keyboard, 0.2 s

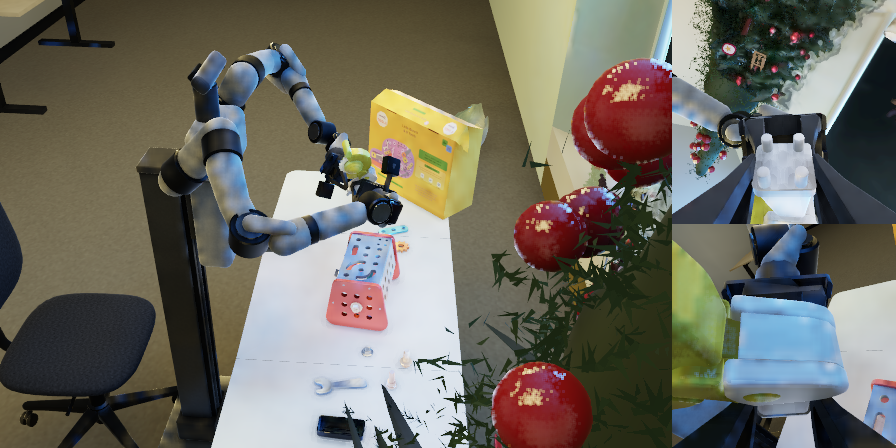R 58 921 1510, -45 17 88, 81 50 32, 32. L 39 935 1533, 31 18 -93, 82 44 36, 35. Camera 1342, 0 56 83, 100 0 0

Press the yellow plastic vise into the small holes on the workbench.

R> d10 r2 s10 k2 l7 x32 L> d12 s11 k2 l7 x35
